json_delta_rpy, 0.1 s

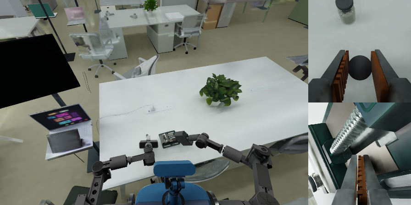R 515 -100 40, 32 63 -71, -31 -63 -71, 0. L 495 108 51, 58 1 -81, 1 -100 0, 18. Camera -41 78 1137, 67 -2 -75, -3 -100 0

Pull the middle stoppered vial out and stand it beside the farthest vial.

{"left": {"position": {"x": -0.2, "y": 0.7, "z": -2.5}, "grip": 0.00}}
